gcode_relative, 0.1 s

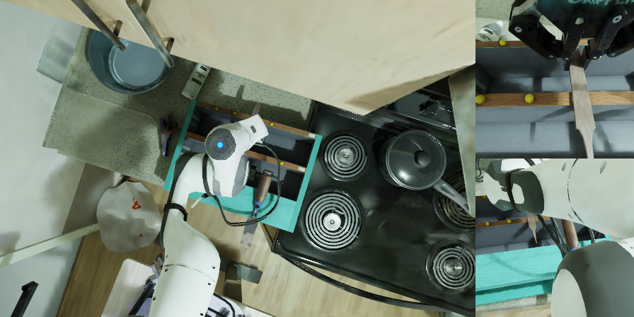R 728 23 147, 25 -13 -96, 5 -99 15, 22. Camera 597 6 1172, 4 2 -100, 35 -94 0

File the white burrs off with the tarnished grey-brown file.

G91 G1 X3.0 Y0.1 Z-0.2 A0.0 B0.0 C0.0 S0.0
